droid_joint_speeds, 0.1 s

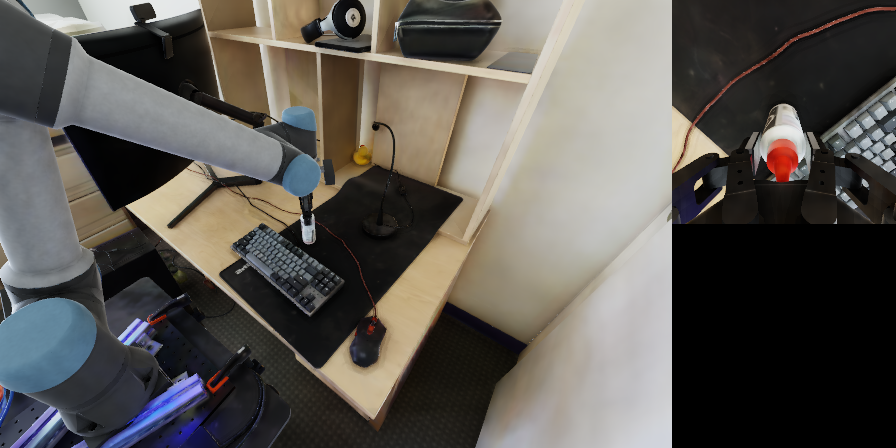R joints -197 -72 109 -126 -90 31, 557 -26 115, -1 0 -100, -74 -67 1, 38. Camera 101 -463 630, 61 44 -66, 59 -81 0

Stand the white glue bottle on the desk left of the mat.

[0.01, -0.08, -0.08, 0.15, 0.00, 0.01, 1.00]
